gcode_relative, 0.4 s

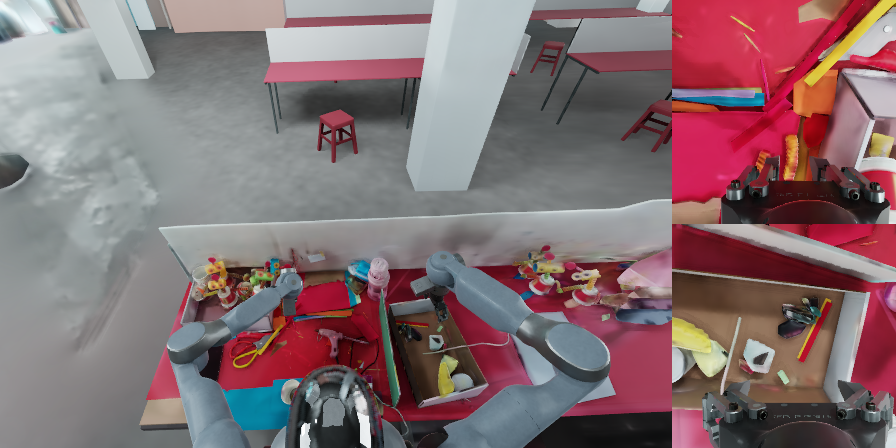R 483 -358 225, 8 -13 -99, 96 27 5, 94. L 626 219 68, 32 21 -92, -17 97 17, 33. Camera -71 -9 1245, 71 0 -71, -3 -100 -2

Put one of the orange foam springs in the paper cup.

T1 G91 G1 X0.0 Y0.0 Z0.0 A0.0 B0.0 C0.0 S94.3
T2 G91 G1 X13.3 Y7.8 Z-35.1 A0.0 B0.1 C1.2 S29.9
